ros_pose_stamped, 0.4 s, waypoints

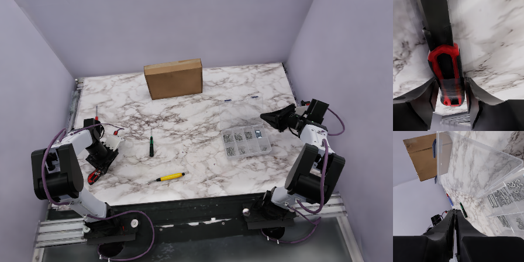R 347 -339 159, 74 48 -47, -41 -23 -88, 0. L 243 371 12, -2 2 -100, -61 -79 0, 36. Camera -129 -25 949, 48 -3 -88, -9 -100 -2
right_pose: {position: {x: 0.3472, y: -0.3394, z: 0.1594}, orientation: {x: -0.745, y: 0.422, z: -0.241, w: 0.456}}
right_gripper: {position: 0.0000}
left_pose: {position: {x: 0.2429, y: 0.3708, z: 0.0125}, orientation: {x: -0.947, y: 0.321, z: 0.014, w: 0.003}}
left_gripper: {position: 0.0357}

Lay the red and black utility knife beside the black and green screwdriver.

right_pose: {position: {x: 0.3470, y: -0.3394, z: 0.1598}, orientation: {x: -0.743, y: 0.425, z: -0.243, w: 0.457}}
left_pose: {position: {x: 0.2438, y: 0.3686, z: 0.0491}, orientation: {x: -0.946, y: 0.325, z: 0.010, w: -0.002}}
left_gripper: {position: 0.0240}
